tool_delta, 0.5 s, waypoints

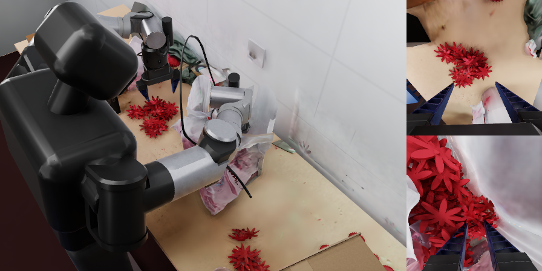R 102 1058 890, 3 96 29, 93 -13 35, 38. L -163 1025 1098, 0 100 0, 89 0 45, 102. Camera 1141, 0 75 66, 100 0 0

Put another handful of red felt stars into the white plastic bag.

R500500500500500500462 L509498503500500500501
